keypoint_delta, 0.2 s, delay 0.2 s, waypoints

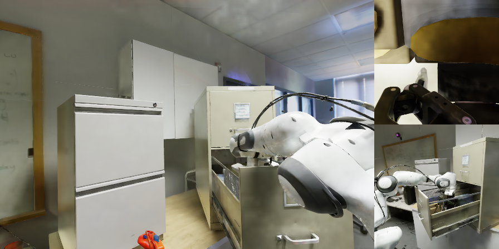R 301 356 823, -6 100 -3, -3 3 100, 84. Camera 555, 0 -2 100, 100 3 0

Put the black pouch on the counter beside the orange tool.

R501504501502502563505499440
